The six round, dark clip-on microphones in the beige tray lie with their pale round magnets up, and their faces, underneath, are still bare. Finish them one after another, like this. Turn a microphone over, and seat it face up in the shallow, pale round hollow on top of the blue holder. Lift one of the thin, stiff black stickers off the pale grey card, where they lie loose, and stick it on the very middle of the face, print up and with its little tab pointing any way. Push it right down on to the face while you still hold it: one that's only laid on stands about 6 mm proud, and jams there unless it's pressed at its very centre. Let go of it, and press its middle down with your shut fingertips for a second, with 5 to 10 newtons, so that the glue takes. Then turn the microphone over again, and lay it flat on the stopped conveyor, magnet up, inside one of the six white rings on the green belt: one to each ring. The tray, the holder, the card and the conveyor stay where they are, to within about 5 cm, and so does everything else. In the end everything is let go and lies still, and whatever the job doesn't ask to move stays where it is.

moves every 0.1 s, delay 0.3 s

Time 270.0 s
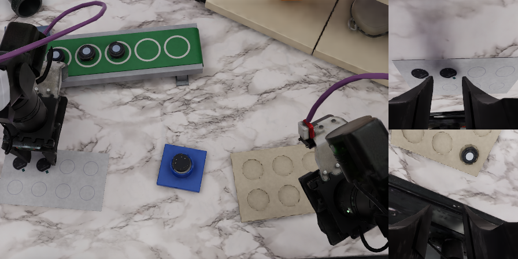C569 R552690290484595528587500549043 L434713320501600500599499490036

hold
L500503500
L500507499
L500507499
L500509499
L501509501
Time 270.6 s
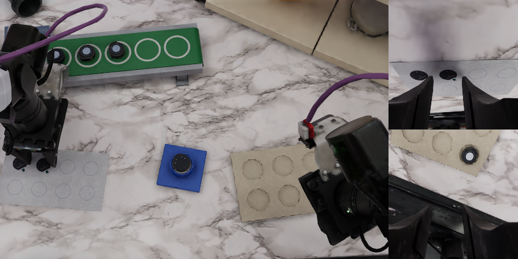C569 R552690290484595528587500549043 L434714319501600499599499490036

L501510501
L501513501
L501513501
L501513501
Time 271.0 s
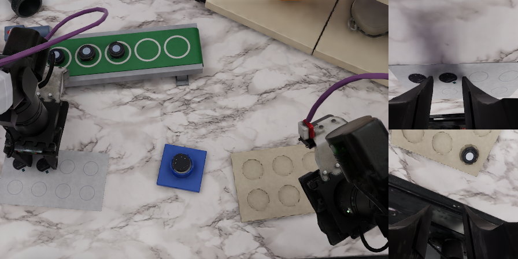C569 R552690290484595528587500549043 L433716319500600499599499490036

L501513501
L501513501
L501513501
L501513501
L501513501
L501513501
L501513501
L501513501
L501513501
L501513501
L501513501
L501513501
L501510501500499500479
L501507501500499500479
L501506501500500500484
L500501501500499501493
L500497501500500501493
L500493501500500500493
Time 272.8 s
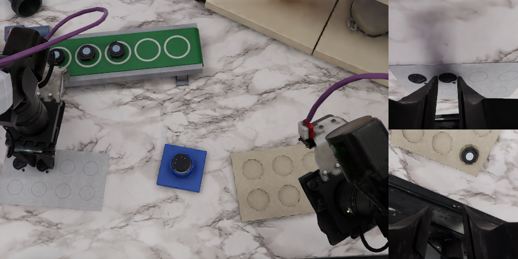C569 R552690290484595528587500549043 L434716319501600499599499490023

L502485501
L503478502501502500490
L513463502501506500490
L523449503502509500490
L534447503503512500490
L541451500503512500490
L539460495501510500490
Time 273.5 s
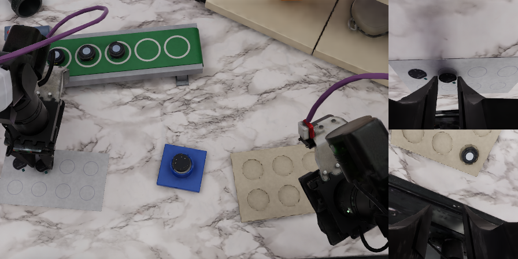C569 R552690290484595528587500549043 L435713318500600497599499488023

L539470493500507501490
L540475493500506501490
L542479495500506501490
L544485495499506501490
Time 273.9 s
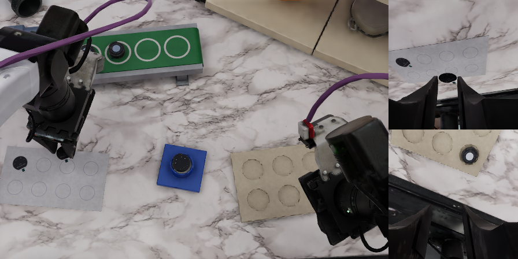C569 R552690290484595528587500549043 L447702320501600500596499473023

L545490496499505501490
L543492496499505501490
L544493496499505501490
L545492497500506501490
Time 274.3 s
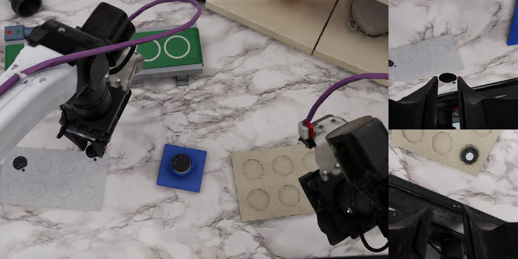C569 R552690290484595528587500549043 L461697319501600500593499463023

L544492497500505500490
L542493496500505501490
L537494496500504501490
L531494497500503501490
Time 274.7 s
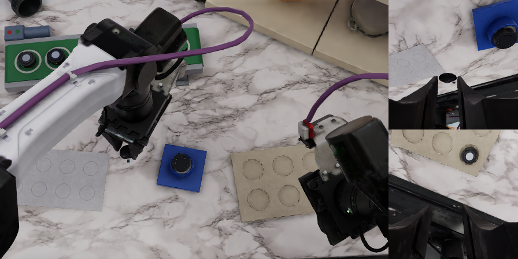C569 R552690290484595528587500549043 L475697319501600499589499454023

L524495497500502501490
L519494497500501501490
L516494498500501500490
L514494498
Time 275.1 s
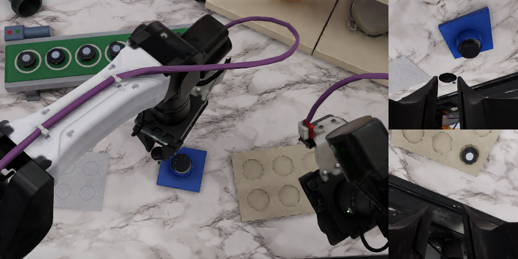C569 R552690290484595528587500549043 L487697318501600499585499448023

L513495498500500500490
L511495498
L511496499
L510497499
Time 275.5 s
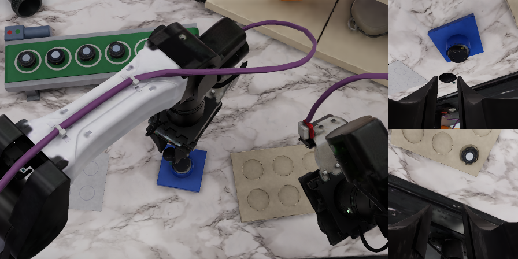C569 R552690290484595528587500549043 L492698318500600499584499446023

L510498499
L508497499
L506495499
L505493500
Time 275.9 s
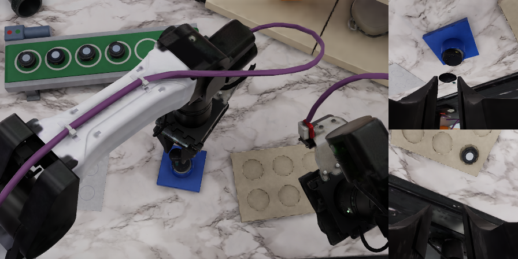C569 R552690290484595528587500549043 L494699318500600499583499445023

L504493501
L505493501
L504493501
L504494500
L501497499
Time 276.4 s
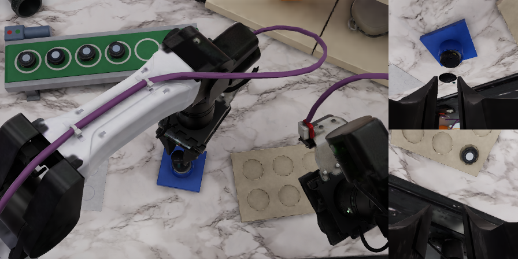C569 R552690290484595528587500549043 L495699317500600498584499445023

L500499498
hold
hold
hold
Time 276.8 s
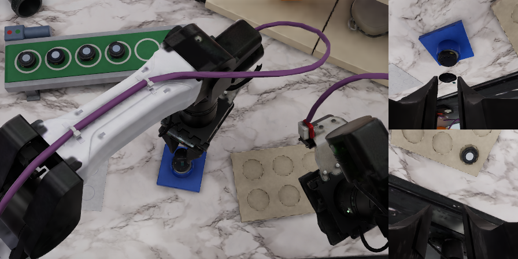C569 R552690290484595528587500549043 L496698317501600499584499446023

hold
L499504501
L499507501
L498509502
L498512502
L497514501500501501490
L497514499
L497514499
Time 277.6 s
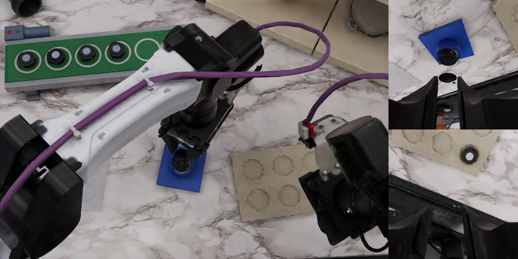C569 R552690290484595528587500549043 L496698317500600499584499446023

L496514500
L496512501
L497511501
L497509500
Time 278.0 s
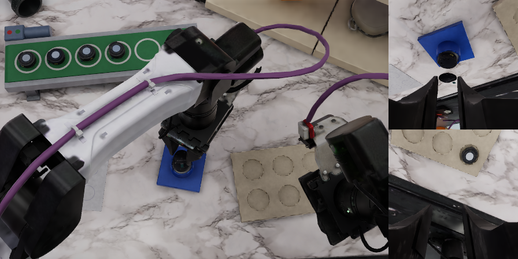C569 R552690290484595528587500549043 L496699317500600499584499446023

L497508500
L496508500
L496508500
L496507500
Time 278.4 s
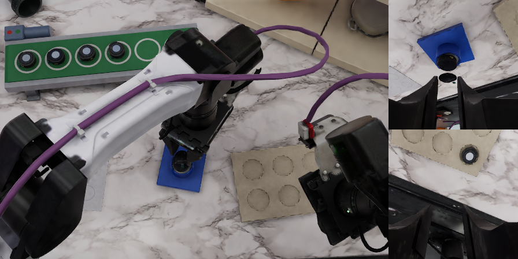C569 R552690290484595528587500549043 L496700317500600499584499446023

L498504500
L499502501
hold
hold
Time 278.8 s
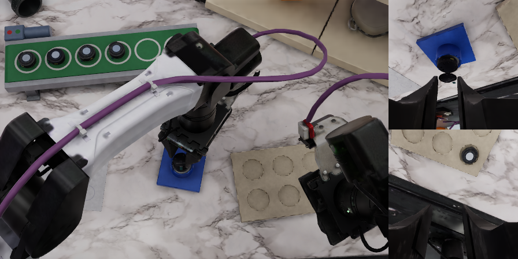C569 R552690290484595528587500549043 L495702317500600498584499446023

hold
hold
L500502500
L501506501
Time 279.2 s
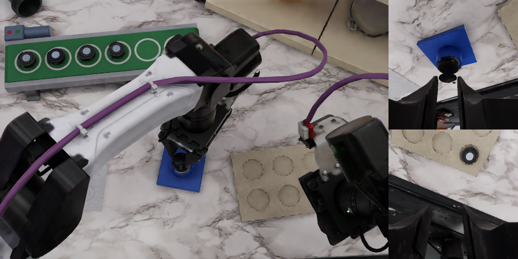C569 R552690290484595528587500549043 L495702317500600499584500446023

L501507501
L501509501
L500509500
L501508500
L501508501
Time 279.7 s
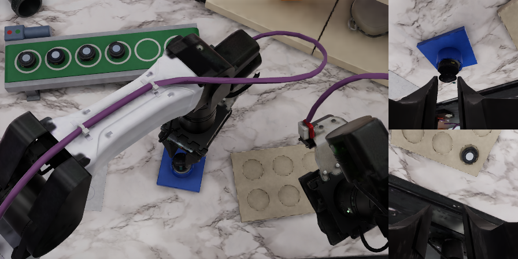C569 R552690290484595528587500549043 L495704317499600499584500446023

L501509501
L501510501
L501512500
L501512500
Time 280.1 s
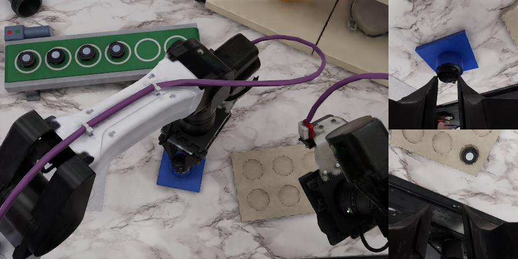C569 R552690290484595528587500549043 L495706317499600498584500446023

L501512501
L500511501
L500511501
L501511501
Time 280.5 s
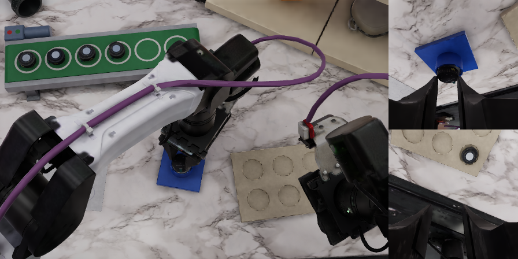C569 R552690290484595528587500549043 L495706317499600499584500445023

L501511500
L501511500
L501511501
L500511501
L500511501
L501511500
L501511500
L501511500
L500501501500500500525
L500491501500500500525
L501488500500500500521
L502485500
L503485501
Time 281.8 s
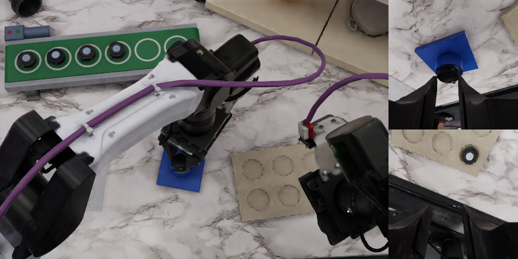C569 R552690290484595528587500549043 L495706317499600499584500445035

L503486502
L502489502
L502490502
L503490502
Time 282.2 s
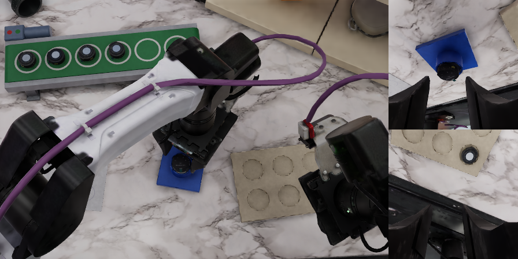C569 R552690290484595528587500549043 L495705317499600499584500445046

L503490502
L503492502
L501496501
L500498500
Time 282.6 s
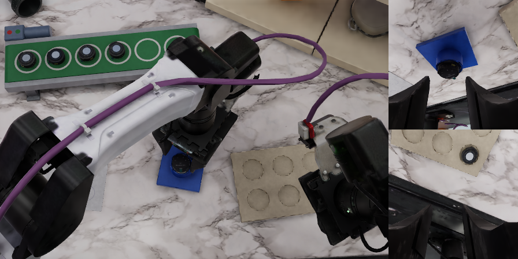C569 R552690290484595528587500549043 L495704317499600499584500445046

hold
hold
hold
hold
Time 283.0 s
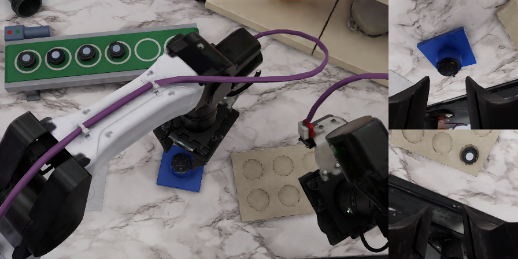C569 R552690290484595528587500549043 L496703318500600499584500445046

L500500500500500499460
L499500499500500499460
L499502499500500499464
L500504499500500499493
L500507498
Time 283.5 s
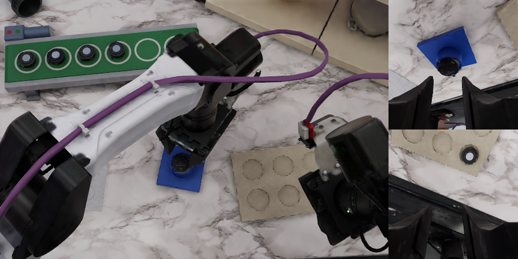C569 R552690290484595528587500549043 L496703318499600499584500445036

L499510498
L499514497
L499517497
L499520498
